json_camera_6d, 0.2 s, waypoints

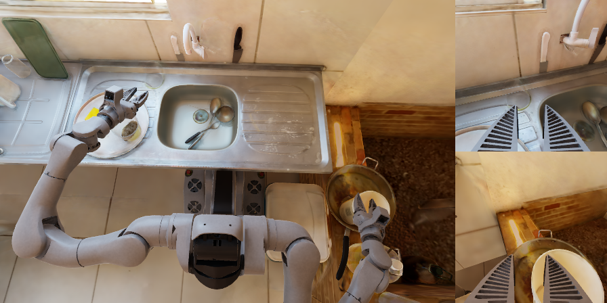R 608 211 1098, 34 -48 81, 91 40 -14, 53. L -365 -249 1037, 24 -60 76, 95 30 -6, 44. Camera 1402, 0 -34 -94
{"right": {"position": [0.608, 0.211, 1.098], "rotation": [0.259, -0.780, -0.570, 0.905, 0.401, -0.138], "gripper": 0.053}, "left": {"position": [-0.365, -0.249, 1.037], "rotation": [0.188, -0.744, -0.641, 0.953, 0.297, -0.065], "gripper": 0.044}}

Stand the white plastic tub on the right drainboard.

{"right": {"position": [0.612, 0.234, 1.107], "rotation": [0.285, -0.779, -0.558, 0.892, 0.429, -0.144], "gripper": 0.055}, "left": {"position": [-0.325, -0.303, 1.035], "rotation": [0.132, -0.657, -0.742, 0.966, 0.253, -0.052], "gripper": 0.044}}
